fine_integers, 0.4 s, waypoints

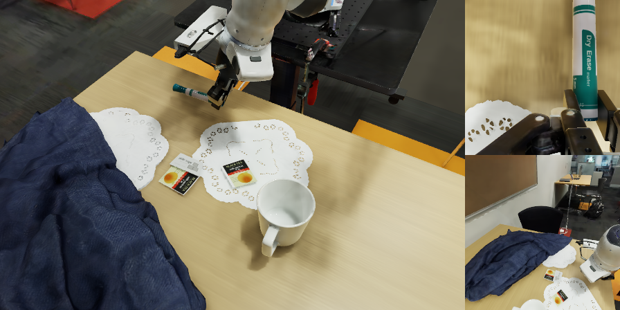R 387 -40 42, -2 -33 -94, -100 -2 3, 19. Camera 937 309 615, -56 -32 -76, -49 87 -1
38697,-3971,4238,20530,-20080,3207,1902

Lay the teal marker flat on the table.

38854,-4373,2338,20478,-20342,3503,2
